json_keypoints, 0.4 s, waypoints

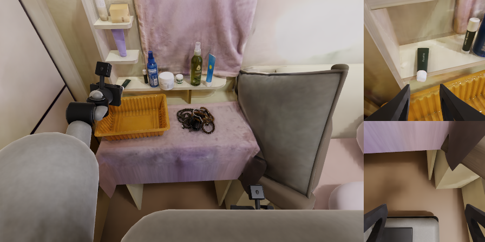R 284 -162 -111, 67 -1 -74, -1 -100 0, 89. L 635 313 144, 93 -11 -35, -15 -99 -8, 34. Base. Camera 65 62 554, 70 0 -72, 0 -100 0
{"right": {"points": [203.1, -161.7, -22.1, 284.6, -107.7, -110.7, 283.3, -217.2, -110.9]}, "left": {"points": [523.0, 326.0, 186.1, 630.6, 286.6, 141.4, 638.5, 339.7, 146.0]}, "base": [0.0, 0.0, 0.000]}

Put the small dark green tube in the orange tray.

{"right": {"points": [203.0, -161.7, -22.2, 284.6, -108.1, -110.8, 283.3, -216.8, -110.9]}, "left": {"points": [534.1, 329.7, 186.9, 640.9, 289.9, 140.6, 649.1, 343.1, 145.3]}, "base": [-0.1, -0.1, 0.000]}
